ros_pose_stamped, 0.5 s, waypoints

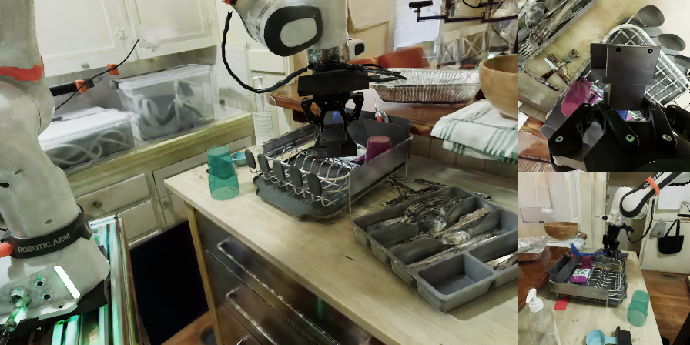R 629 24 195, 17 15 -97, -81 58 -5, 46. Camera 177 -650 486, 31 85 -43, 92 -39 -10
pose: {position: {x: 0.6292, y: 0.0241, z: 0.1955}, orientation: {x: -0.455, y: 0.883, z: 0.028, w: 0.110}}
gripper: {position: 0.0462}

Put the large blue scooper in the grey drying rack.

pose: {position: {x: 0.6387, y: 0.0809, z: 0.1639}, orientation: {x: -0.517, y: 0.842, z: 0.036, w: 0.148}}
gripper: {position: 0.0055}
